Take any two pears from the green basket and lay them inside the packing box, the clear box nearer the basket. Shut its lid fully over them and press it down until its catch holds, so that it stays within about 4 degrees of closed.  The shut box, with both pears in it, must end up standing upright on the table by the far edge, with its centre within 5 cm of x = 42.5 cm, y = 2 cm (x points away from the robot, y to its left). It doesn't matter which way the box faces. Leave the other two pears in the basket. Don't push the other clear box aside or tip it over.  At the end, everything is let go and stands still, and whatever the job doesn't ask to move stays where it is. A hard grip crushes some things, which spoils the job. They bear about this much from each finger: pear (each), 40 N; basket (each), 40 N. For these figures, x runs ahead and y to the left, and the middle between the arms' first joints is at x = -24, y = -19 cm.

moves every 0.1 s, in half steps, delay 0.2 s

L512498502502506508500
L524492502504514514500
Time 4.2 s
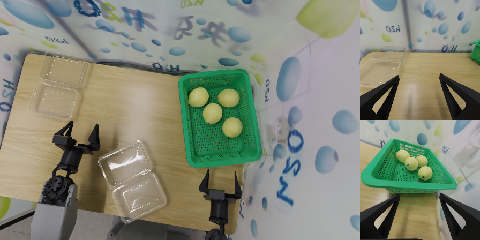C582 R539684231516536592596471495089e525658072 L418678272513532594599500486090e400673114

L538488505506522522500
L541486509508526527500
L545486509508528530500
L545486509508528530500
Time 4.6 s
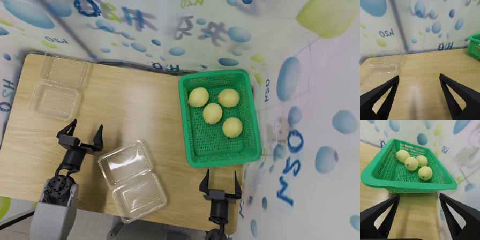C582 R539684231516536592596471495089e525658072 L424677273520531593597510476090e394673116

L545486509508528530500
L547486510507530529500
L547486510507530529500
L546486512508528530500
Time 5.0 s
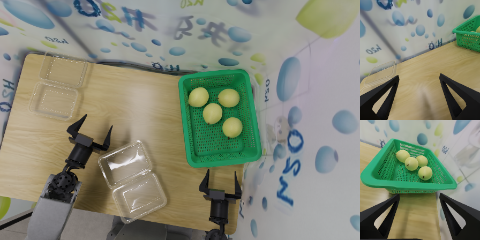C582 R539684231516536592596471495089e525658072 L435675275534532588584532456090e378673126

L548486513508528530500
L548488513507530529500
L548486513507530529500
L547484515507530529500
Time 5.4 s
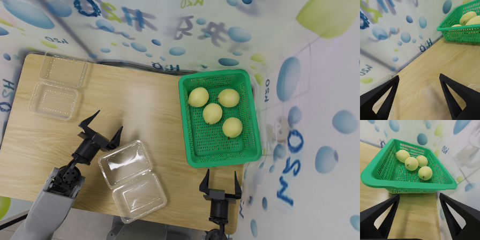C582 R539684231516536592596471495089e525658072 L444673276544536582568547444090e368672138

L551484515506530526500
L550484517506530526500
L549484518506530526500
L551484519506530526500
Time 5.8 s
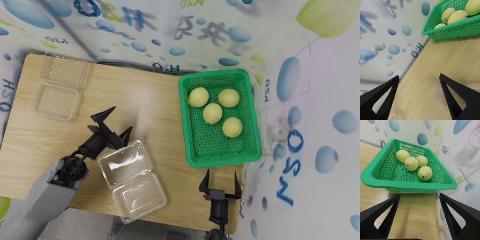C582 R539684231516536592596471495089e525658072 L457672277555544571541560431090e358669157

L547484519507526525500
L532486516505518516500
L533488514503518515500
L522492510503514511500
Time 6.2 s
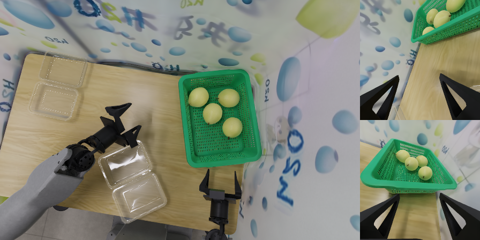C582 R539684231516536592596471495089e525658072 L467670279560552561517566427090e355666174

L535494508501518514500
L524488511503512511500
L537492512503518515500
L527488513504514509500
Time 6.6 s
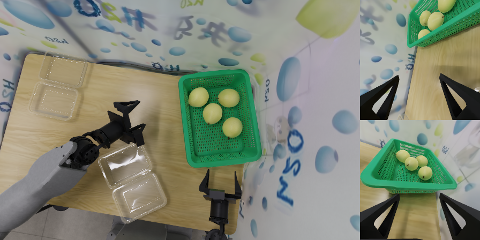C582 R539684231516536592596471495089e525658072 L472671280561559554503566425090e356664184

L538494510502520513500
L527490508501514510500
L541494509499520513500
L530486512502514508500
